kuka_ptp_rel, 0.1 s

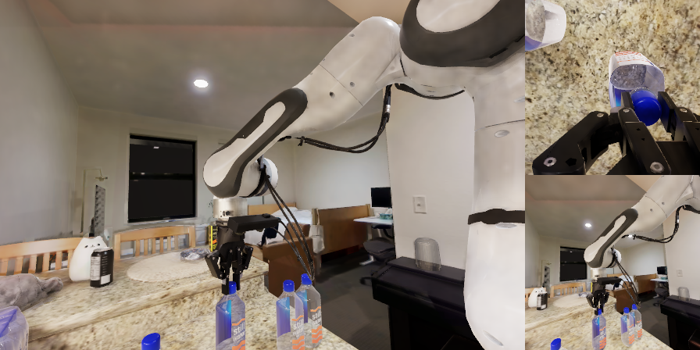R joints -4 -6 15 -131 5 125 6, 488 103 192, -2 1 -100, -7 100 1, 29. Camera 22 407 421, 74 -67 9, -67 -74 -3

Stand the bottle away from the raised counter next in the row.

PTP_REL {A1 -0.39, A2 -1.13, A3 -0.38, A4 -1.44, A5 0.23, A6 0.26, A7 0.62}
GRIP(0.0)
